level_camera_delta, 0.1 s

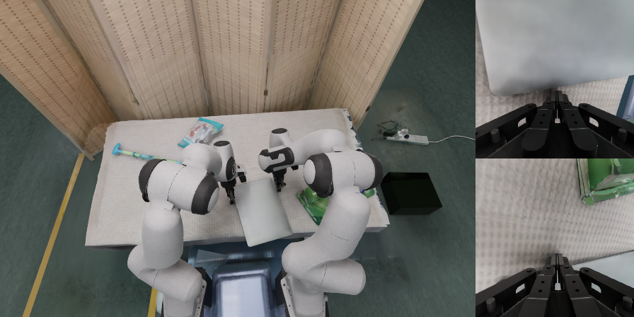R 178 1232 576, 6 92 -40, 26 -40 -88, 1. L -57 1231 512, 9 91 -41, 24 -42 -87, 1. Camera 1254, -2 85 52, 100 2 0

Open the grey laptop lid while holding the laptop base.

R495500497500501501499 L501499499500499500499
